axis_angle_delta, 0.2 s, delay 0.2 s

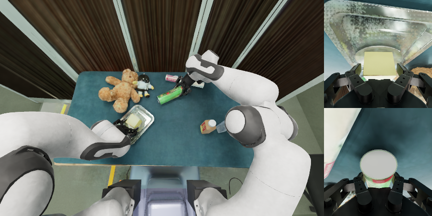R 660 -97 39, -27 54 -80, -89 -45 0, 57. L 421 206 45, 59 -38 -71, 54 84 0, 85. Camera 198 3 858, 38 1 -92, 0 -100 -1

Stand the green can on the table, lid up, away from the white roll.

right position: -2.3 0.2 5.1; rotation: -0.90 0.02 -0.44 8.1; gripper: 1.7
left position: -1.7 1.1 2.8; rotation: -0.85 -0.33 -0.41 0.1
